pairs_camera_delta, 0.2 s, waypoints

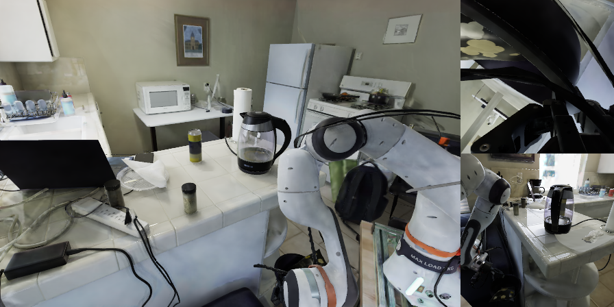R 191 479 843, -5 14 99, -77 63 -13, 14. Camera 1044, 3 -91 -42

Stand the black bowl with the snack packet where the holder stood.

position x=-40 y=-40 z=-67 rotation rx=-0.2 ry=-9.0 rz=-4.7 grip=-14
